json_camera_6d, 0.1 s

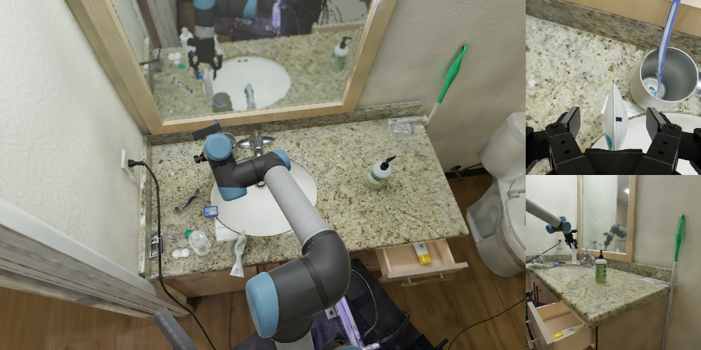R -182 -74 1213, -20 2 98, 90 -38 19, 62. Camera 1213, 0 -45 -89
{"arm": {"position": [-0.182, -0.074, 1.213], "rotation": [-0.375, -0.925, -0.062, 0.905, -0.380, 0.193], "gripper": 0.062}}

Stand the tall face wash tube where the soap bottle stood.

{"arm": {"position": [-0.182, -0.074, 1.213], "rotation": [-0.375, -0.925, -0.062, 0.905, -0.379, 0.194], "gripper": 0.022}}
